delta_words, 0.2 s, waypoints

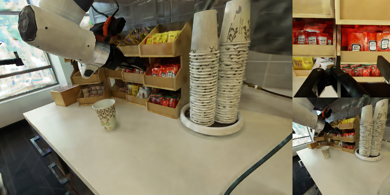R -44 112 554, 54 47 69, 79 0 -61, 65. Camera 342, -4 39 92, 99 11 0

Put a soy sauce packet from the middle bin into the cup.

R right 18 down 1 away 4 tipaway 1 cw 2 tipright 1 close 1
